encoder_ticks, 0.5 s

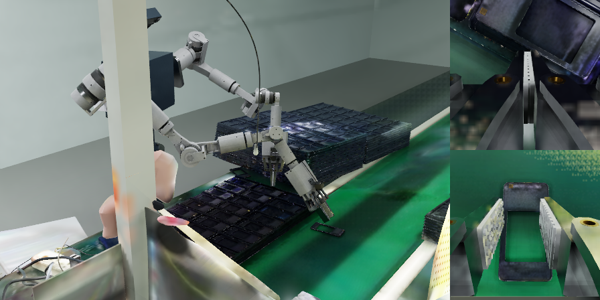R joints -41 103 90 -58 -16 68 40, 731 -166 49, 63 -14 -76, -22 -98 0, 28. L joints 21 92 -42 -70 -61 82 9, 489 34 53, 7 -31 -95, -98 -19 -1, 0. Camera 936 -1739 849, -32 88 -34, 94 34 0
1580,3215,3077,1383,1868,2826,2498,28,2291,3097,1571,1253,1356,2980,2156,0

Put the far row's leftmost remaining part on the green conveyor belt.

1574,3201,3042,1298,1887,2909,2510,10,2291,3097,1571,1253,1356,2980,2156,0
